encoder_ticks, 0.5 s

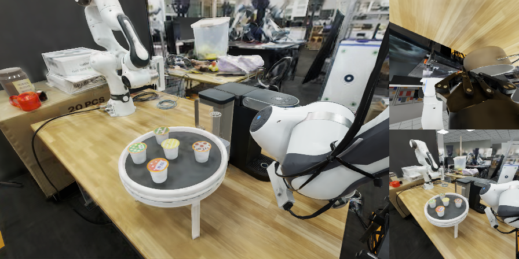R joints 82 38 -53 -136 13 114 147, 299 70 103, -48 -53 -70, 72 -70 3, 6. Camera 261 584 527, 69 -52 -50, -61 -79 -2
2982,2476,1449,504,2198,3345,3718,6

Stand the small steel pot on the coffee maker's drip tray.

3031,2506,1430,468,2063,3517,3592,0
